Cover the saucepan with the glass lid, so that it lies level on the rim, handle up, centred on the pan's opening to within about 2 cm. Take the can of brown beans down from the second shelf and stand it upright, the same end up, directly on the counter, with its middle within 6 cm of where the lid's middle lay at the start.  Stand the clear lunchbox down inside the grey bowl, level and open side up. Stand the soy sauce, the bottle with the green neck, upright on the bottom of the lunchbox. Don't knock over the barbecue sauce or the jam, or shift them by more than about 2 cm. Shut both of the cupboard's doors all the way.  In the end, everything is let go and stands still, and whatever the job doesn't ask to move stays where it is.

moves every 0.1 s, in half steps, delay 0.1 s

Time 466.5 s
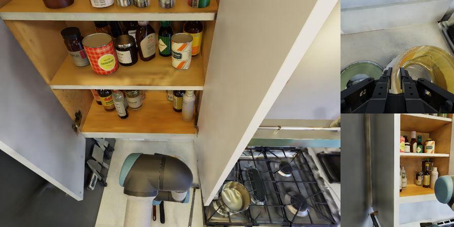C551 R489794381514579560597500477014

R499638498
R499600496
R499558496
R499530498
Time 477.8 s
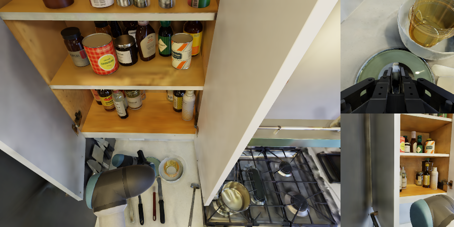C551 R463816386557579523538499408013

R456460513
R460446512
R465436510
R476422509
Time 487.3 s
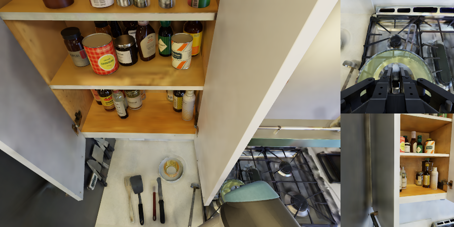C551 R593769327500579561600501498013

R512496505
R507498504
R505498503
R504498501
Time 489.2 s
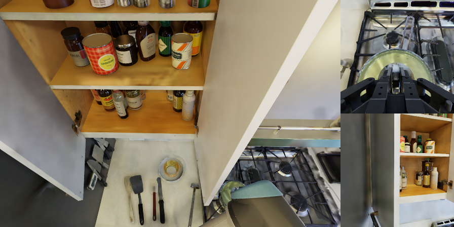C551 R595778328502579561600500497013

hold
hold
R500498500500500500523
R500498500500500500523
R500498500500500500523
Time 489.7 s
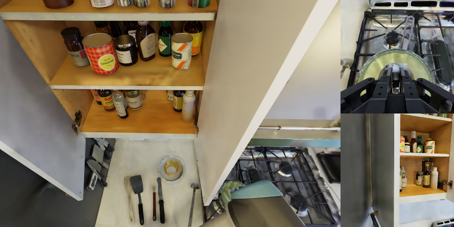C551 R595778328502579561600500497013

R500498500500500500523
R500498500500500500515
hold
hold
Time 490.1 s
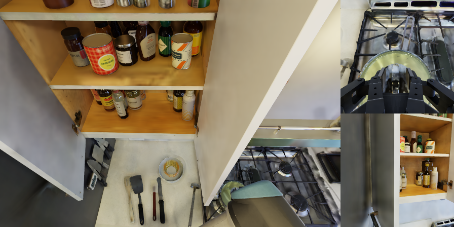C551 R595778328502579561600500497036

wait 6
R499482484
R499462467
R485436442502498501500
R471414421
R437398412508492506540
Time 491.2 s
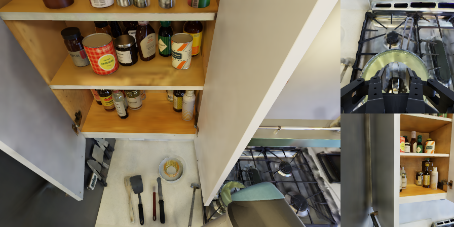C551 R594774324502579561600500497036

R407390410511488509540
R379386420517484514540
R398414442514486513540
R388414451519486515536
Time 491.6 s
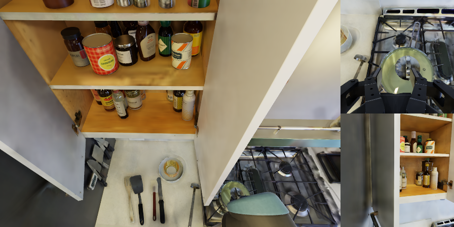C551 R585761314496576564600504502056

R378412460525486520522
R360402463529486527509
R347394467535488534509
R379416477527492528500
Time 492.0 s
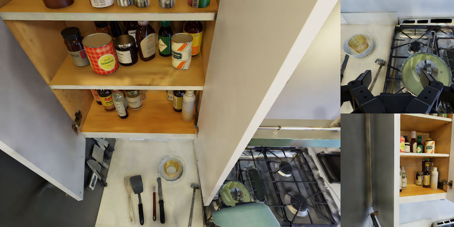C551 R570750309486569571599511509084

R375414478528494533500
R371410479529496537500
R357402479534496544500
R344392480535498550500
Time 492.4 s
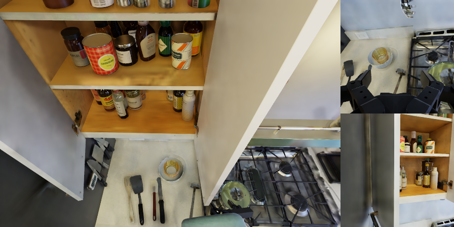C551 R555739306474557578596524514085

R379416485526500540500
R375412486527502542500
R371410487525500543500
R356400485525500545500
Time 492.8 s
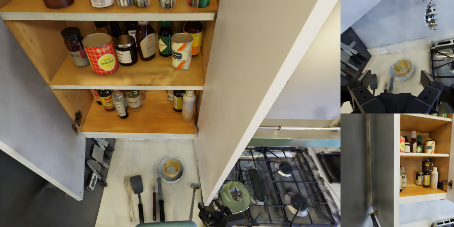C551 R538728303464542584590539519085

R345392489525496545500
R379414491520496534500
R376412494519492530500
R370410498519486522500
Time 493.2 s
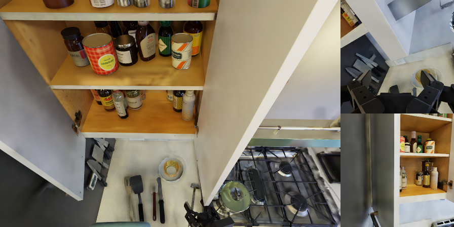C551 R521716302457526587582552524085

R356400500519480515500
R346394507517470501500
R379416506514474498500
R378414510513468488500
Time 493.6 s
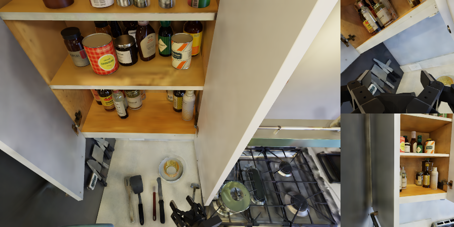C551 R505705302450517585576555534085

R393422518510464476500
R398422529508458469500
R413424544503454460500
R427426557497452455500
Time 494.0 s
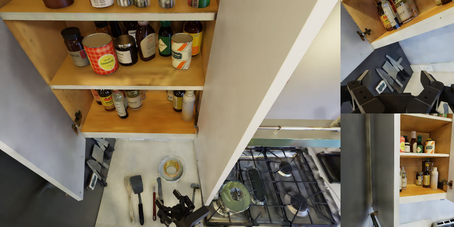C551 R492696304439518577574548548085

R438418574494460452500
R444410589493466448500
R454390599494482450500
R459374603494494452500
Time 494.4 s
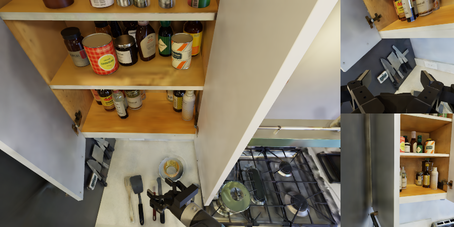C551 R484687312431533565573534560085

R472352606495510456500
R482380580497512468500
R490370582496522470500
R499362584495532474500
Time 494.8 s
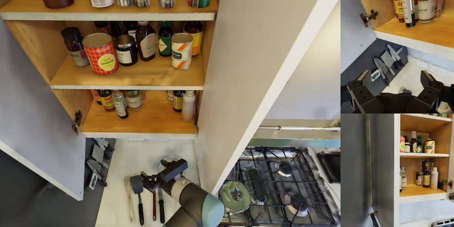C551 R480672323439548563578521559085

R508348591495540474500
R508378573497534482500
R514370577497542484500
R518364582499548488500
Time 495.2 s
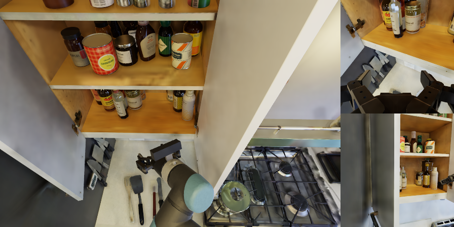C551 R481657333454555569587514547085

R522354589499556490500
R526346597501562489500
R520380577502550493500
R522382577505552494500
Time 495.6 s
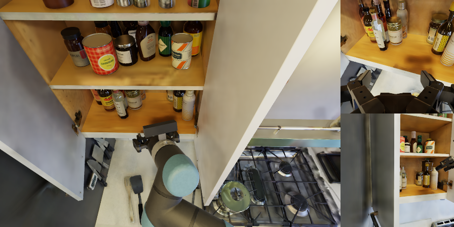C551 R483640342472558577596509528085

R523382579505554496500
R527378588507560496500
R532372595509564495500
R533376601511566495500
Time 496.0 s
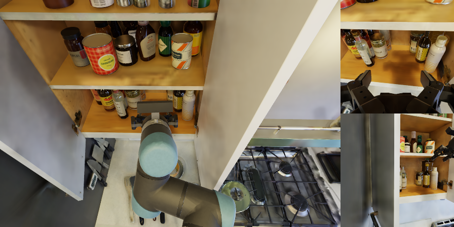C551 R486626352492557582600506505085

R534380605513568494500
R535390608514568492500
R536398610514568490500
R532410605515564487500
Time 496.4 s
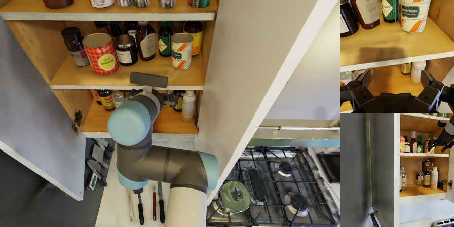C551 R491612364517553583597504478085

R531418599515562487500
R524434585513552488500
R519448572511544488500
R512466549508530491500
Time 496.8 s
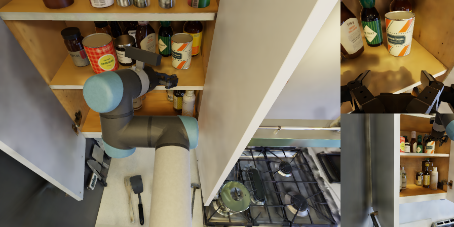C551 R495601375540547578589501454085

R505480532505520494500
R502490520501510498500
R499498513
R498500509
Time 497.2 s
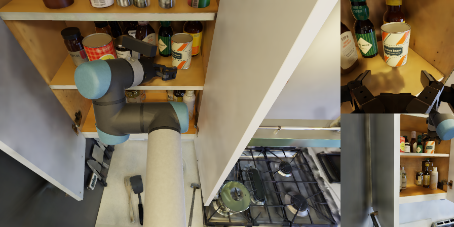C551 R496598379549544575584500445085

R498502507
R499502504
R499502504
hold
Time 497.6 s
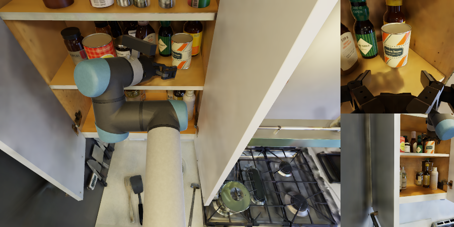C551 R496598380550544575583500445085

hold
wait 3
R517502530
R560508601
R608520666
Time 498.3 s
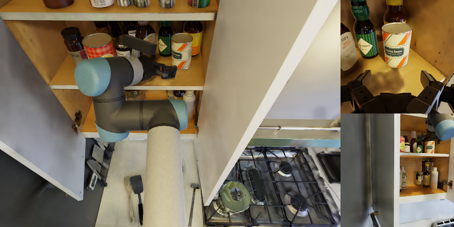C551 R496598382550544575583500445085

R626524682
R607522646
R574516597
R544510552
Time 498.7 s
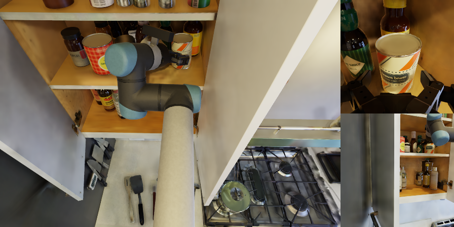C551 R508600401550544575583500445085

R522506525
R512502511
R506500505
R505500503
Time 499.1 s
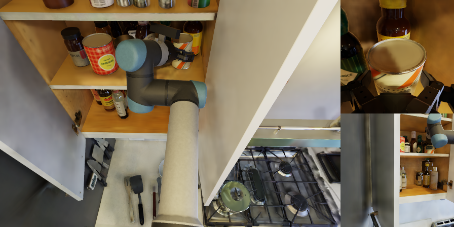C551 R512601405550544575583500445085

hold
hold
hold
hold
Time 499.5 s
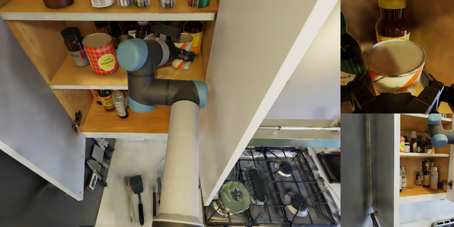C551 R513601406550544575583500445085

hold
R498500499500500500460
R498500499500500500460
R498500499500500500460
hold
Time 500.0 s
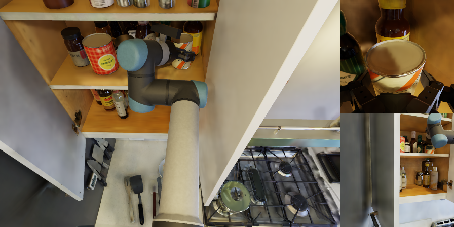C551 R513601406550544575583500445078

R498500499500500500460
R499500498500500500460
R499500498500500500460
R499500498500500500460
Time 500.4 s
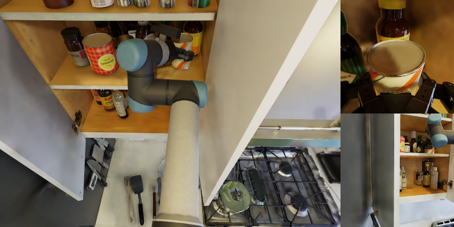C551 R513601406550544575583500445069

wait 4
R500496500
R500492500
R499488498
R498482499
R498482499
R499484498
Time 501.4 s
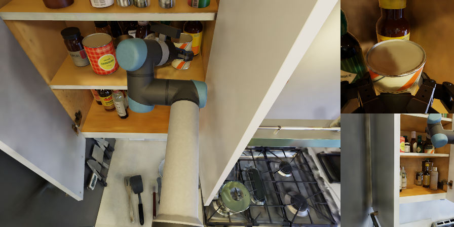C551 R512601405550545574583499445069

R499486498
R500488500
R500488500
R502488499
R502488499
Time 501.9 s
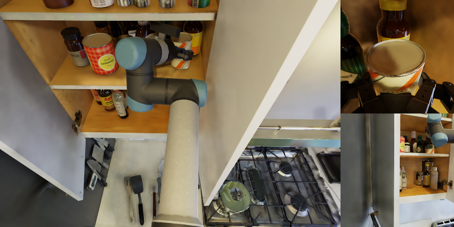C551 R512600405550545574583499445069

R502492499
R502494499
hold
hold
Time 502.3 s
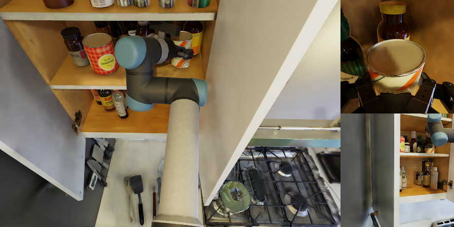C551 R512599405550544575583500445069

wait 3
R492500486500502500490
R472498446501508498490
R447496388505516494490
R422496323508524491490
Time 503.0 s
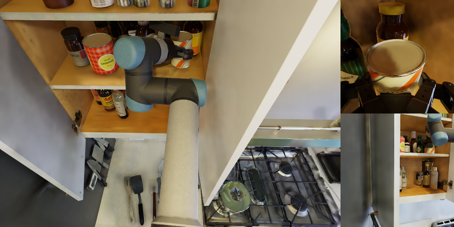C551 R511599403551544574583500444069

R408498262513530488490
R425500299511524488490
R433506274513526488490
R443512267515526487490
